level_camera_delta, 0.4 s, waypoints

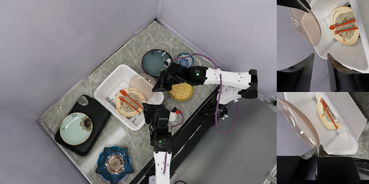R 89 880 299, -72 69 8, 69 72 -6, 4. L 38 850 191, -12 66 74, 10 75 -65, 33. Camera 1119, 0 95 30, 100 0 0

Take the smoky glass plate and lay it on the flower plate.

R500500500500500500496 L497520527505500501507
